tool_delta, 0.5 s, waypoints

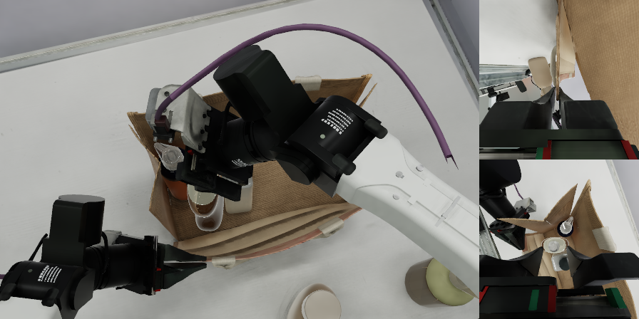R -57 599 205, -74 67 6, 9 1 100, 55. L -72 688 85, 70 69 19, 4 -30 95, 5. Camera 818, -1 94 34, 100 1 0

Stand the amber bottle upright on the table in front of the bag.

R475497539500500501499 L520498512501508495496
